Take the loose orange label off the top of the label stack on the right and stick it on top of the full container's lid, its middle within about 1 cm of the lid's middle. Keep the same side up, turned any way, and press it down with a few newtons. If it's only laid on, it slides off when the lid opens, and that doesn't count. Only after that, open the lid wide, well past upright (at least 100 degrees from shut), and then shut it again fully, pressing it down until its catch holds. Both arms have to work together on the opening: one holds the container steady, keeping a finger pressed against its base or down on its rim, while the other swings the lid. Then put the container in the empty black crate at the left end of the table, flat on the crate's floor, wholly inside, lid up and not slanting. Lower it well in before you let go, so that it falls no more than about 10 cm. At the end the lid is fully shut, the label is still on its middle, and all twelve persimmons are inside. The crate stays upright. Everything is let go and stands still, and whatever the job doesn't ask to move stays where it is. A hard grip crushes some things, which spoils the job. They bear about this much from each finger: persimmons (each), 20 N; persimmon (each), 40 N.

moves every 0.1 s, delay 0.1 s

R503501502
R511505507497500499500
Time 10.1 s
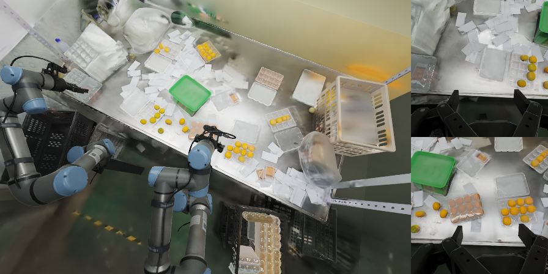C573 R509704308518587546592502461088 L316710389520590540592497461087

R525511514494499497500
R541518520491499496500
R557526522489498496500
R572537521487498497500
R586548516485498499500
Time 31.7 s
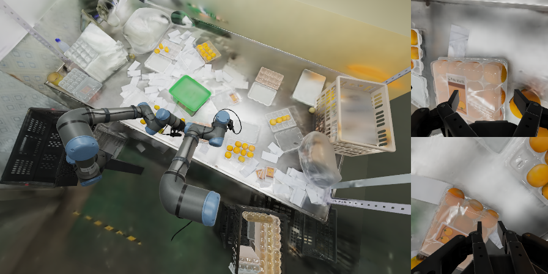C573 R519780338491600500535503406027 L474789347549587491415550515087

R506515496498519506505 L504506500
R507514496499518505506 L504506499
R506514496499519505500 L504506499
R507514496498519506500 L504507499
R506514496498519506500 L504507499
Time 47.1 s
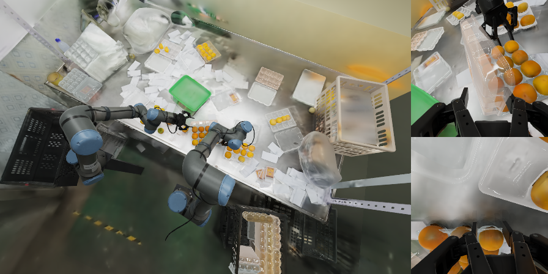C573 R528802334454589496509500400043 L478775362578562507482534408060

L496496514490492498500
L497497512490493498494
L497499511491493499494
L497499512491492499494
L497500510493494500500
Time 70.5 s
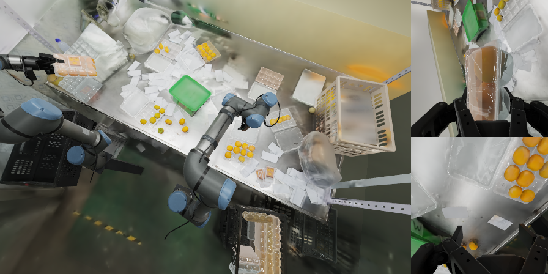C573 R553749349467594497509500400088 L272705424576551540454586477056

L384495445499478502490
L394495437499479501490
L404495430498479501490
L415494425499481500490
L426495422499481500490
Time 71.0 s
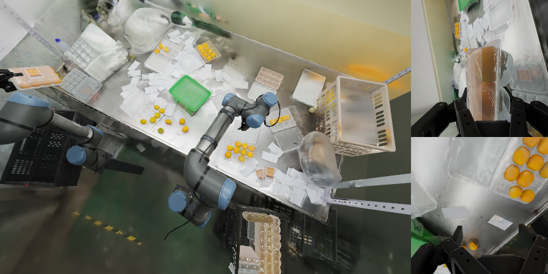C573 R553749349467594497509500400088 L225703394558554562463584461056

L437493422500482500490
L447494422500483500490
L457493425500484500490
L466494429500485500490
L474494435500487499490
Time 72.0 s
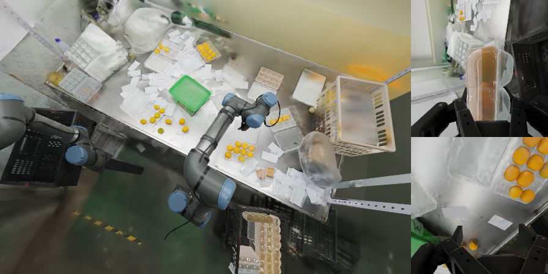C573 R553749349467594497509500400088 L195698338528553580483585450056

L498498485
L499499493
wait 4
L498504499
L493513497
L486528494
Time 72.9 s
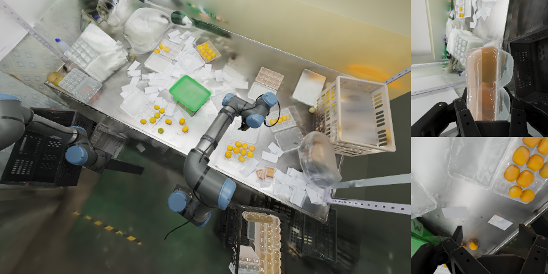C573 R553749349467594497509500400088 L193699333525553581484585449056

L480543492499500500490
L476556491
L475568492498500500490
L475578492
L478586494498500500490
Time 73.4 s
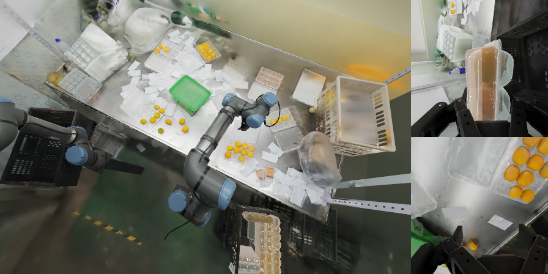C573 R553749349467594497509500400088 L184721329525555580484584448056

L482592496498500500490
L489595500497500501490
L495596503
L502595506498500500490
L509591509498500500490
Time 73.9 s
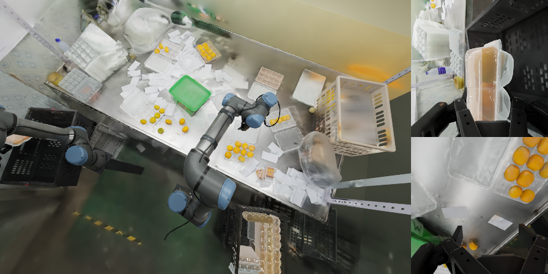C573 R553749349467594497509500400088 L178768328524558578483582445056

L515585511
L520577513498500501490
L522569513
L524558514498499500490
L523548512
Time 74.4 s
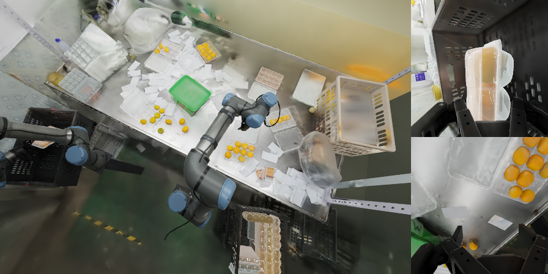C573 R553749349467594497509500400088 L185800333524560576482580442056

L521537511
L516527509499500500490
L511516506
L505507503
L502502501
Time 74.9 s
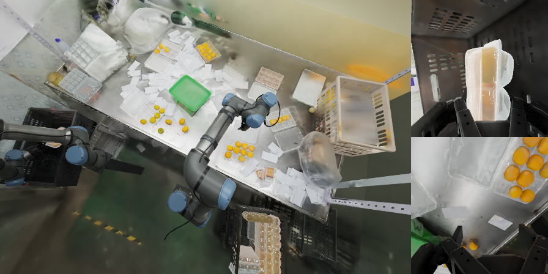C573 R553749349467594497509500400088 L192813337523562575482579441056

hold
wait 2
L501504501
L501507501
L501509501
L501509500
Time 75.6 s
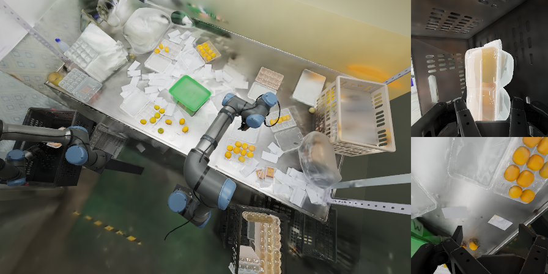C573 R553749349467594497509500400088 L193815337523562575482579441056

L501506502
L501502503
L501498504501500500514
L501496503501500500512
L500499499499500501519
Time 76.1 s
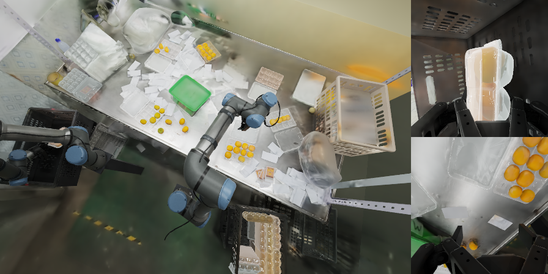C573 R553749349467594497509500400088 L193817338523561576483579441059

L499502495498500501513
L497507491497500501511
L496508489497500501505
L496510488497500501509
L496510488497500501505
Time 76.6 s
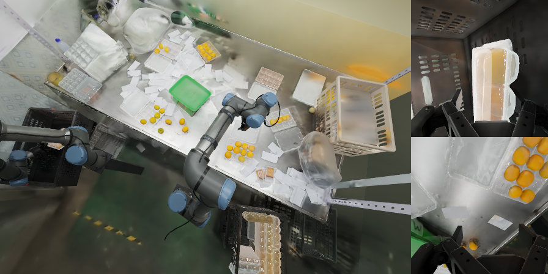C573 R553749349467594497509500400088 L192819335522564574481577439079

L496511488497500501508
L496511488496500501500
L497512490496500501500
L497513491496500501500
L497514492496500502500
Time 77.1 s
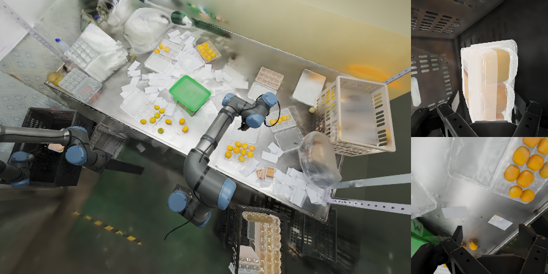C573 R553749349467594497509500400088 L191824330521568570480573435087

L498514492496500501500
L498514492496500501500
L498514492496500501500
L498514492495500502500
L499514493495500501500
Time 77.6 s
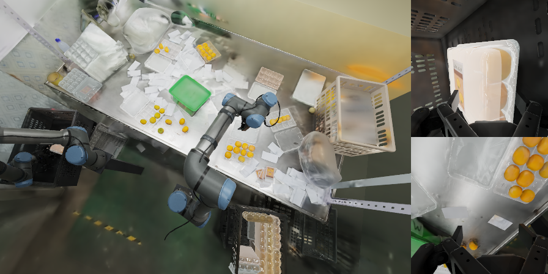C573 R553749349467594497509500400088 L189831326520574565478568430087

L498512491496500501500
L497509490
L496505487
L495503486
L496494486499500500500
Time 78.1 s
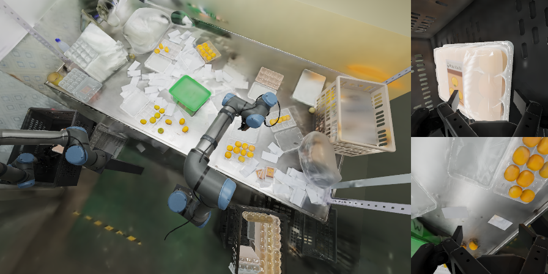C573 R553749349467594497509500400088 L188834322519576562478565427087

L496486487
L497473489498500501500
L496465490497500501500
L497451493497500501500
L498443495
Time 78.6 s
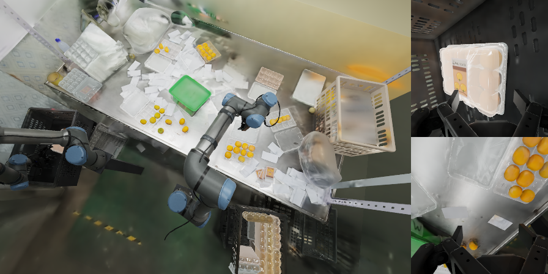C573 R553749349467594497509500400088 L187822317519578560478563425087

L498437497498500501500
L498437497
L498437497497500501500
L499437497
L499437497498500501500
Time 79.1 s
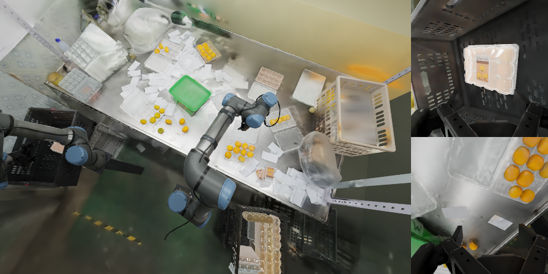C573 R553749349467594497509500400088 L186794316518580558477561424087

L499437497498500501500
L499460497
L499483498
hold
hold
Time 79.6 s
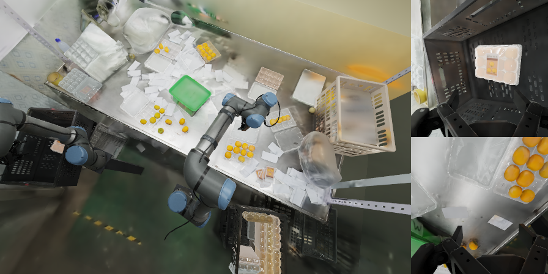C573 R553749349467594497509500400088 L186778315517581557477559423087

hold
hold
hold
hold
hold
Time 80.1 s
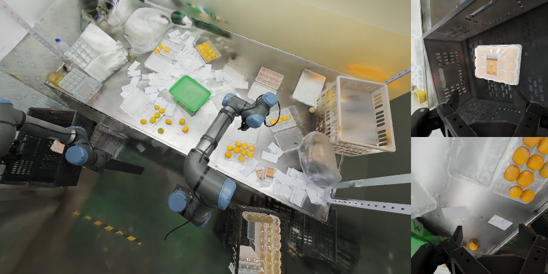C573 R553749349467594497509500400088 L186778315517581556477559423087

hold
hold
hold
hold
hold
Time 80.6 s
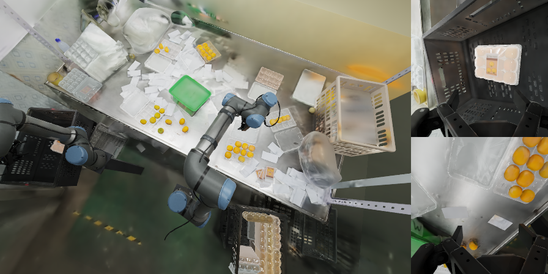C573 R553749349467594497509500400088 L186778315517581556477559423087

done
